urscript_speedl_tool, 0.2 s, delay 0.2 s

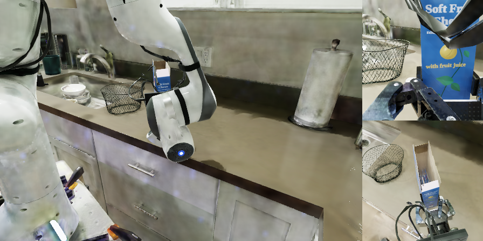R -62 319 792, -19 0 98, 98 -3 19, 57. Camera 431, 1 45 89, 100 -2 0

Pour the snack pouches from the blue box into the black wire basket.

speedl(in_tool([0.071, 0.002, 0.063, 0.00, 0.00, 0.00]), a=5)
rq_move(91)
